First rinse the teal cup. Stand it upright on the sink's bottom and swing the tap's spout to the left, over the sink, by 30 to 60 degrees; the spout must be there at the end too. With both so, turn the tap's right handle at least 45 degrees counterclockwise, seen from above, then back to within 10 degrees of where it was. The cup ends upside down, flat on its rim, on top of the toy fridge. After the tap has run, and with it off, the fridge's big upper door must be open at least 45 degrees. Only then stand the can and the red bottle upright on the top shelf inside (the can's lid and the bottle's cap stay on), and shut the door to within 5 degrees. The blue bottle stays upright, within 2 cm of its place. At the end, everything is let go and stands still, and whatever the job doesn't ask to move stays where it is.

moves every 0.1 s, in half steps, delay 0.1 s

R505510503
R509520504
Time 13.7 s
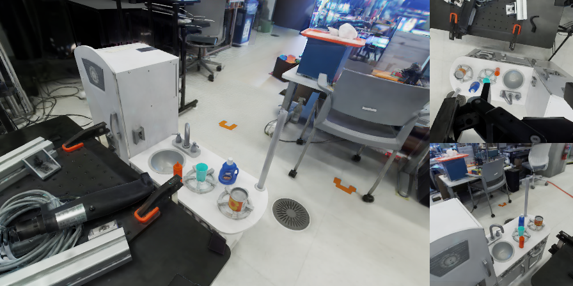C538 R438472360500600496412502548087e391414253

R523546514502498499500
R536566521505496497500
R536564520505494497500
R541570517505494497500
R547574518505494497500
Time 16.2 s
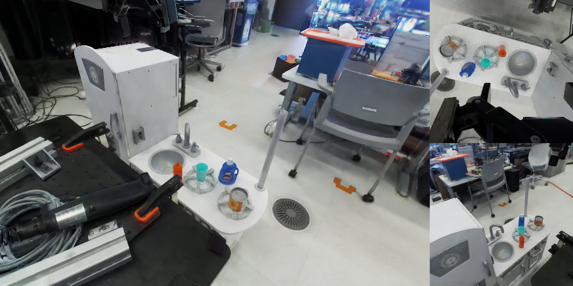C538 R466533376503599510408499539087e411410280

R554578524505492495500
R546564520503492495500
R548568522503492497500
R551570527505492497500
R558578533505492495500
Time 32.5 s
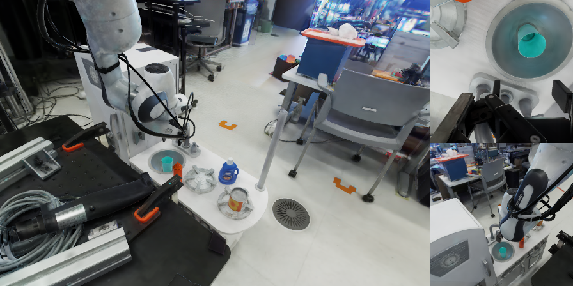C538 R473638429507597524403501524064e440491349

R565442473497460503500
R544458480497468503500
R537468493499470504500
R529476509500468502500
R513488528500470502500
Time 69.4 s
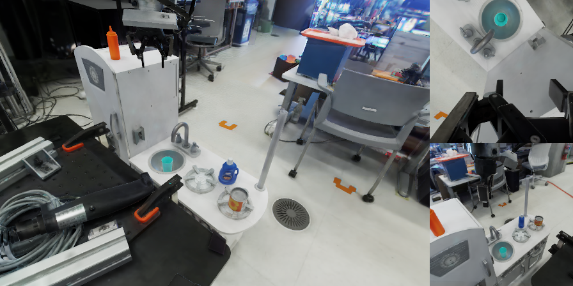C538 R456565435499599512401501484058e432438330

R524582479508516502500
R518572486506512501500
R518578488508512502500
R517582490508514502500
R518590488508514502500
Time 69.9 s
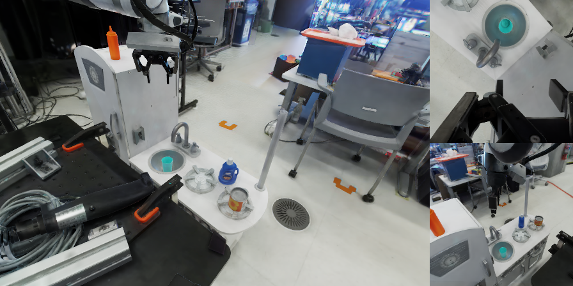C538 R461577429500599515400501492058e435441331

R512574493506510501500
R509578496506510501500
R507584498508510502500
R507594498508512502500
R504576501506508501500
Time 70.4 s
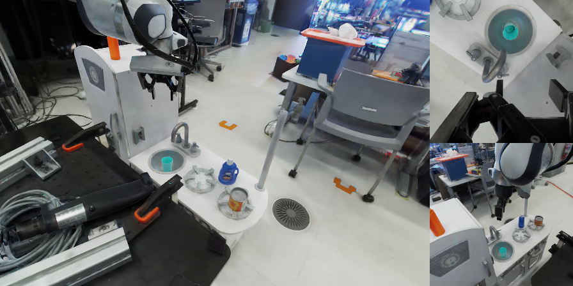C538 R465590425501598518400501500058e438447335

R501584502506508501500
R500588506506508501500
R502598509508508502500
R500580515506506501500
R499588518506504500505
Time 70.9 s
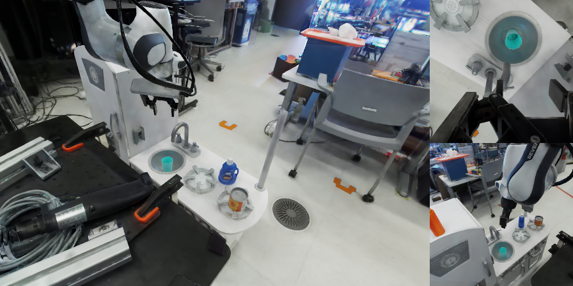C538 R466604421501598519400500505058e441455339

R496594524506504500505
R494604523506506500505
R494590525506504500500
R491596527506504500500
R491600527506504500500
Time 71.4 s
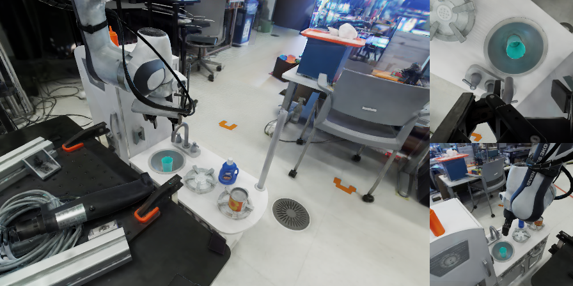C538 R466617420502598520400500508063e443465343

R491604527506504500500
R491592527506504500500
R491586527504504499500
R493576527504504499500
R493568529504504499500
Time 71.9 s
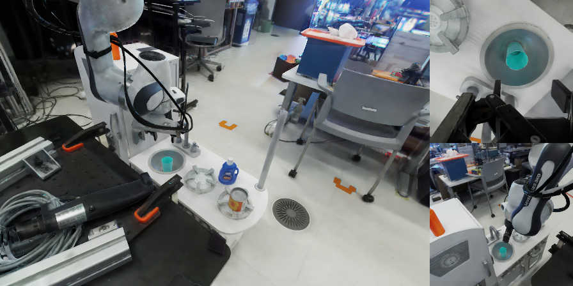C538 R465631419502598521401500510063e444477346

R493562527506502500500
R492556525506502500500
R492550523
R492546523
R490542522
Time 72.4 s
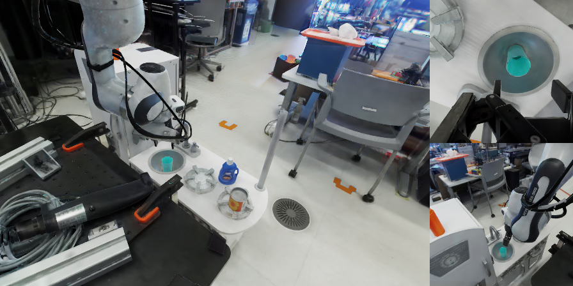C538 R465638420502598522401500511063e443484347

R490540522
R491540520
R491534520
R491528520
R489524520
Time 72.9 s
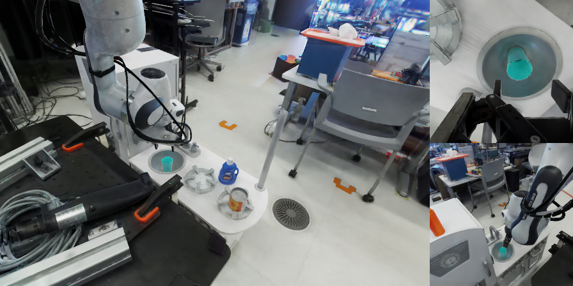C538 R466642420502598522401500512063e443488347

R489520520
R490518516
R491514512
R496508507
hold
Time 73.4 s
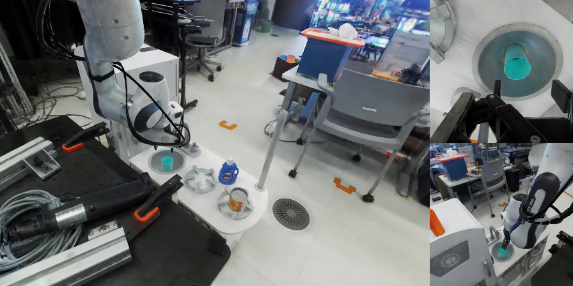C538 R464645422503597523401500512063e443491348

hold
R500496498
R499496498
R499496496
R499496496
R499496496
R499496496
R499496496
R499496496
R499496496
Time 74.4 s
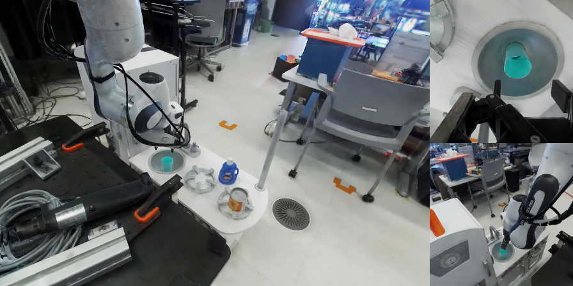C538 R464645423503597524401500512063e443492348

R497496495
R497496495
R497496495
R499496496
R499496498
R500496498
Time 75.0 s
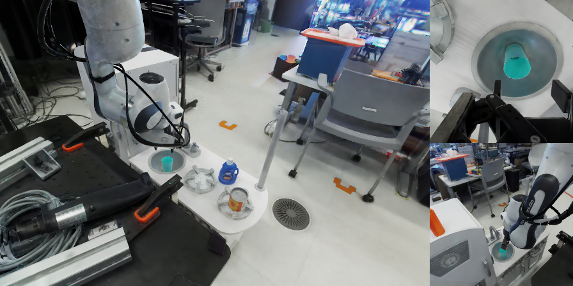C538 R464645423503597524401500512063e443492348

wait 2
R500506500
R501514502
R502534509
R502552515
R502578523
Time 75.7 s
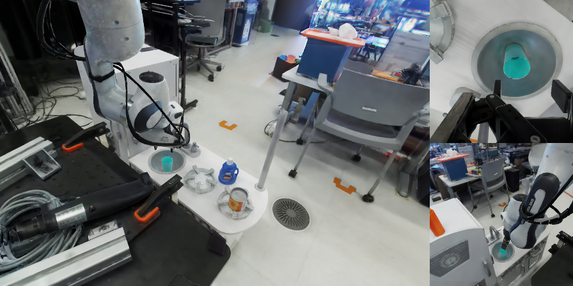C538 R464645422502597523401500512063e443493347

R504596532
R506588534
R506586534
R506580534
R506572534
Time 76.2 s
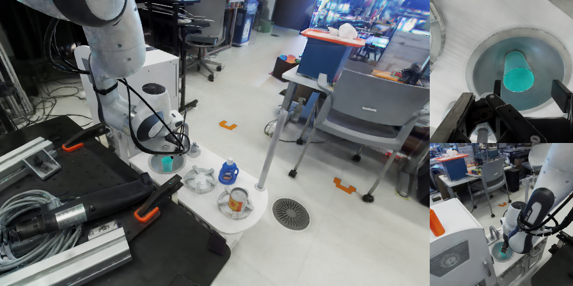C538 R464655423502597522401499512063e442503347

R506560533
R505554528
R504550524
R503546521
R501544521
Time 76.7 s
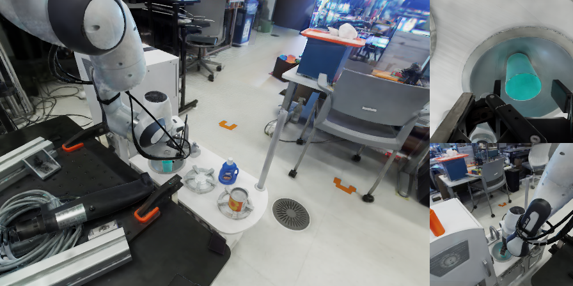C538 R465662426502597523401499513063e441512346

R501544519
R499542518
R499540518
R500534516
R498528516
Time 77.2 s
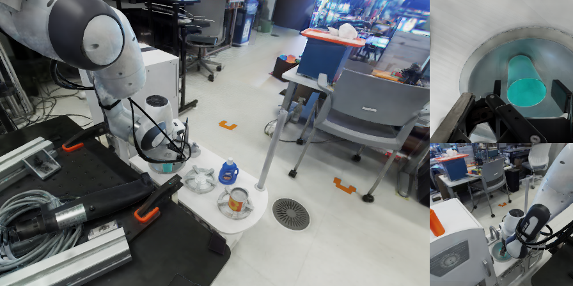C538 R465666427502597523401499513063e440517344

R498522514
R497520512
R497520512
R498520510
R499516512
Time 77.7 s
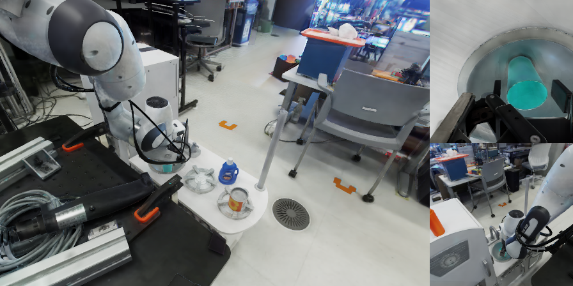C538 R465667426502597522401499512063e439519344

R504506517
R511496521
R514490520
R511490513
R507494504
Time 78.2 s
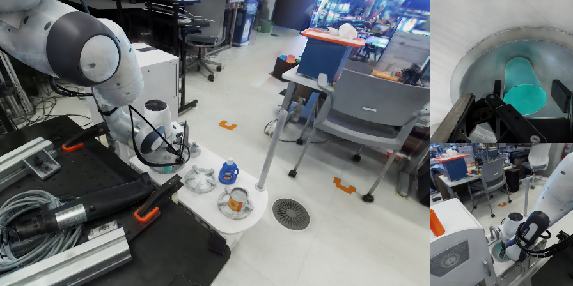C538 R464669428502597524401499512063e438523343

R503498497
R501500494
R500500494
R500500494
R497500495
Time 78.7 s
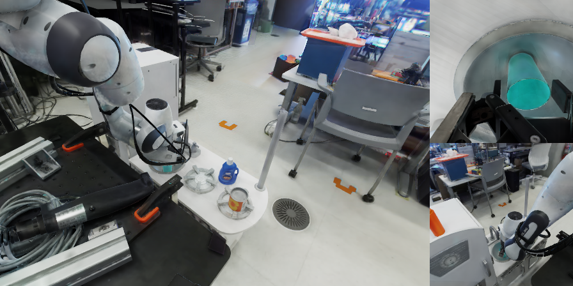C538 R465669429503597524401500512063e438523343

R497500495
R497498497
R497498497
R499498498
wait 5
R500496500500502500460
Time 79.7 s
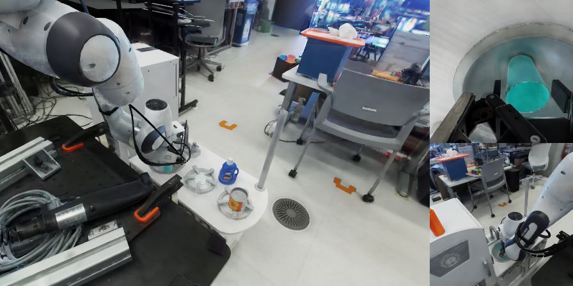C538 R465669428503597524401500512063e438523343

R500496500500502500460
R500496500500502500460
R500496500500500500460
R500498500500500500460
R500498500500500500460
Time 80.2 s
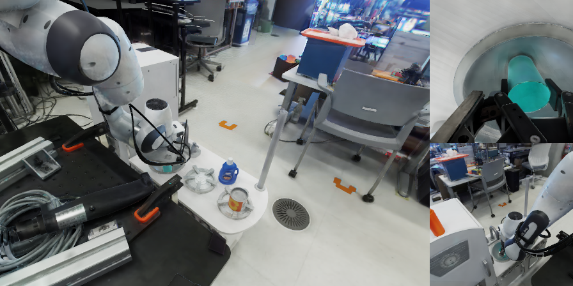C538 R465669428503597523401500512048e438522343

R500500500500500500460
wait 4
R500494500
R500490500
R504472493
R506456485
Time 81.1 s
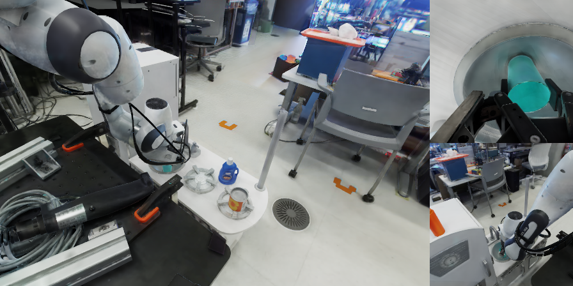C538 R465668428502597523401500512048e438521344

R513434466
R520418447
R522398439500490502490
R522384438498480501490
R515364448497466503490
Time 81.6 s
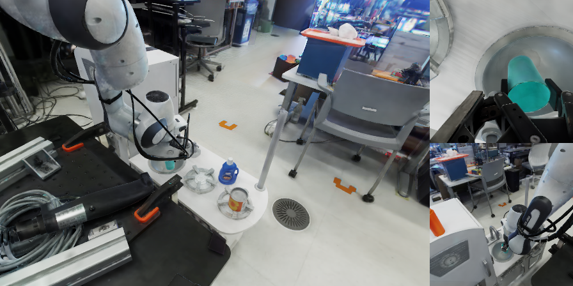C538 R470658424504597524401502511048e443507345

R505350462499454506490
R501340473499446506490
R500338475499442506490
R499340481497442505490
R495344488497444503490
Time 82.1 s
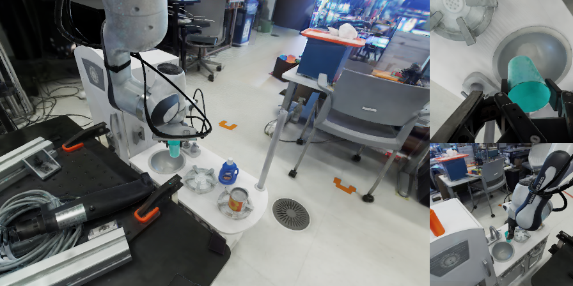C538 R475633419498597524401501485048e455482340

R487348501499448504490
R482350512500452502490
R475354527500456502490
R472358538500460500490
R466360551500466500490
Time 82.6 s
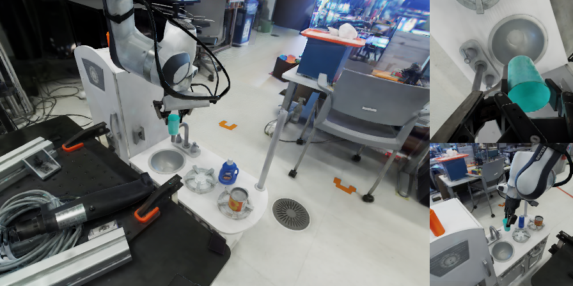C538 R473606421489597522409499458048e459462330

R463364563500470498490
R461366573500474498490
R461366579500476498490
R465366588500478498490
R468366593500480498490
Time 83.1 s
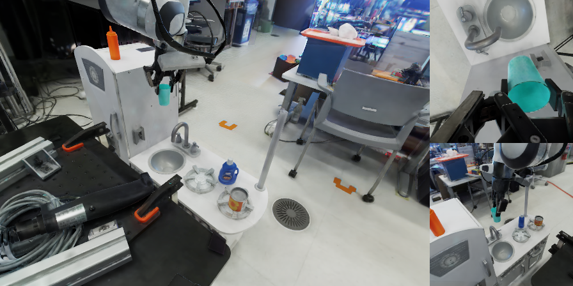C538 R463582432486597519417499444048e454450327

R467368597500480498490
R466368601502482500490
R459378605502482500490
R452388608502480500490
R447420602501482502490
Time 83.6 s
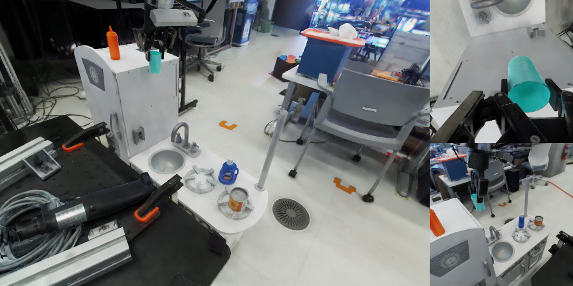C538 R453559447485597517424500434048e447446328

R445448593503482503490
R451474587503486505490
R474492570503490505490
R489514561503492505490
R499526553503494503490
